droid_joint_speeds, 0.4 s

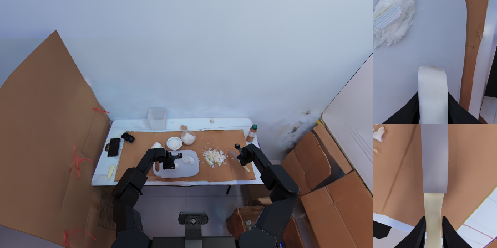R joints -64 39 75 -51 -70 17 75, 554 -352 69, 2 0 -100, 48 -88 1, 18. L joints 55 -20 -51 53 45 -60 -64, 538 114 70, 6 -35 -93, -99 -15 -1, 26. Camera -74 16 1183, 66 1 -75, 0 -100 -1

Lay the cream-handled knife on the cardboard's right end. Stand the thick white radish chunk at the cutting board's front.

[0.05, -0.06, 0.07, 0.08, -0.18, -0.58, -0.09, 0.93, 0.06, 0.11, -0.09, -0.21, -0.31, -0.31, 0.36, 0.86]
